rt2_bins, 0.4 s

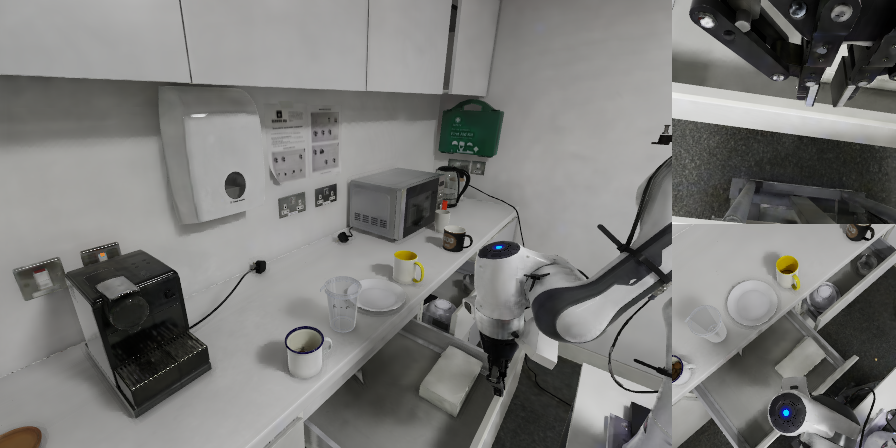R 307 124 10, -14 -10 -99, 12 -99 8, 18. Camera 228 773 601, 61 -71 -35, -76 -65 0

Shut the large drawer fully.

0 96 134 111 140 140 110 202
